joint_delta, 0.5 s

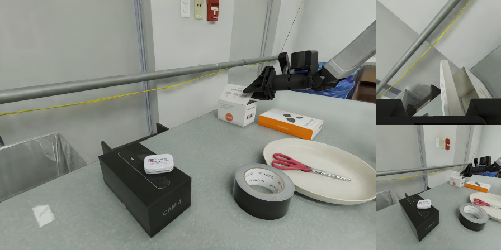R joints -20 124 68 43 -21 43, 560 -109 131, 98 3 -19, -12 -68 -72, 28. Camera 280 565 317, 59 -69 -42, -76 -65 0

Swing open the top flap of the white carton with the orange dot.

R513549468663526423497
